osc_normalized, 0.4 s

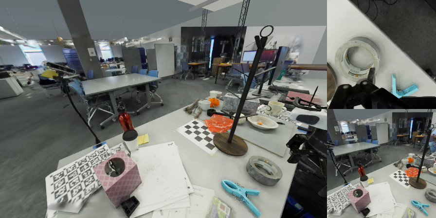R 405 -10 137, 0 0 -100, -65 76 0, 87. Camera 519 410 479, 70 -55 -46, -64 -77 -6

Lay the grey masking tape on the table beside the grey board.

done
